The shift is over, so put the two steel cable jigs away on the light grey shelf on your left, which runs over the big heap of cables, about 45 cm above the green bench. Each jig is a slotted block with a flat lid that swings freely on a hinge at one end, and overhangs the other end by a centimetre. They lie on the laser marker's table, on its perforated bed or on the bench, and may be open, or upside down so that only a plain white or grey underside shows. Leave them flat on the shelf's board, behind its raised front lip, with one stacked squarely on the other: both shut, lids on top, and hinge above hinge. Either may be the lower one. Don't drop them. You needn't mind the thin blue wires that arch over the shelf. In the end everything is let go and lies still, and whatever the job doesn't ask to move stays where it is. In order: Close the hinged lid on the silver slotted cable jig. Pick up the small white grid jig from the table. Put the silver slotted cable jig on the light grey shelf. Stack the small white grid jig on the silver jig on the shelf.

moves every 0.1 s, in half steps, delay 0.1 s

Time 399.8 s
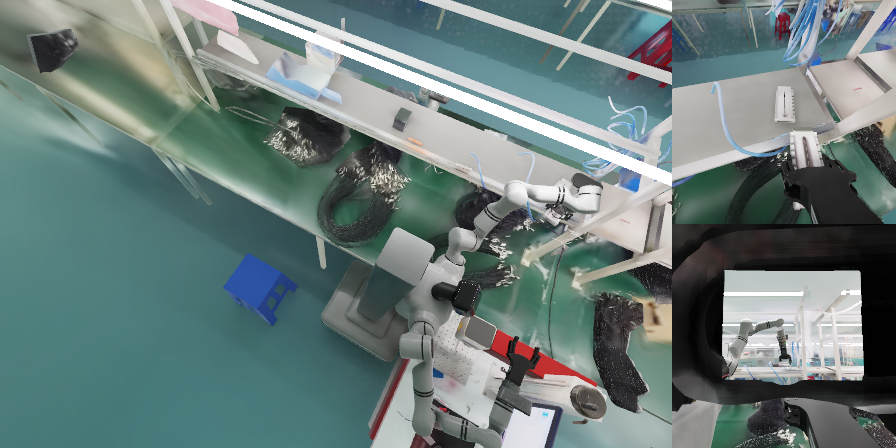C567 R670795263549490586587500450065e582824203 L735800394534589529569497428060e656740383

L532502572517502485490
L532502572518502487490
L533502568516502487490
L531502564514502488490
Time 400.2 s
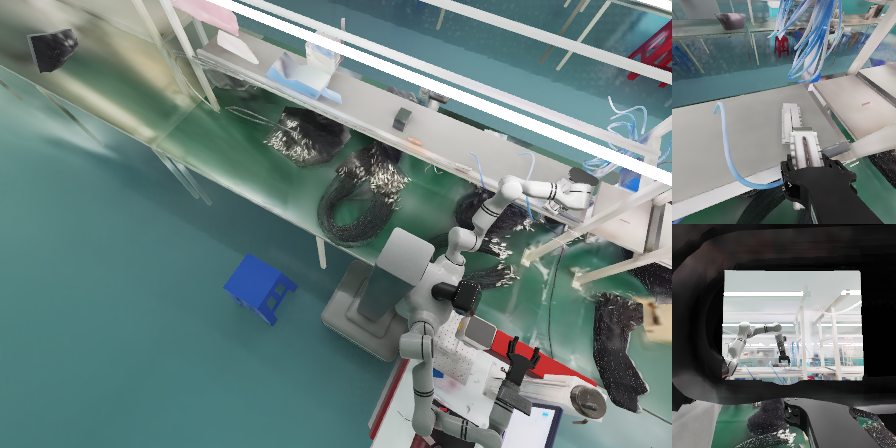C567 R670795263549490586587500450065e582824203 L740801406541583536568498427060e655743389

L520500542511502493490
L523500532508502496490
L528504533507500498490
L524502534507498498490
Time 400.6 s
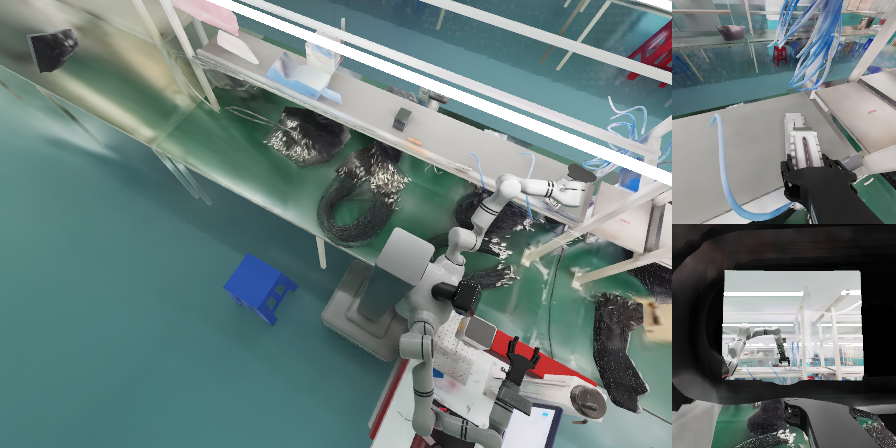C567 R670795263549490586587500450065e582824203 L744803413545580539567498426060e655744392

L515498523506500499490
L514496521
L515498520
L514498521507500498490
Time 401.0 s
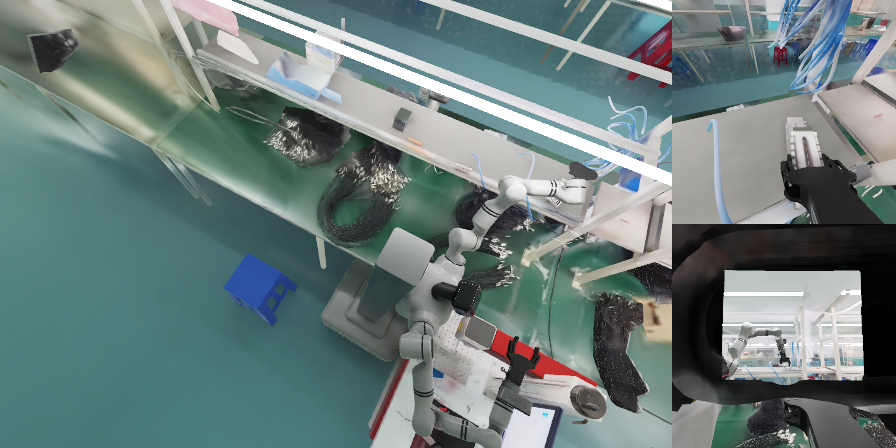C567 R670795263549490586587500450065e582824203 L747805416545580539567498426060e657743389

L513498518
L512498517
L512498517
L513498516
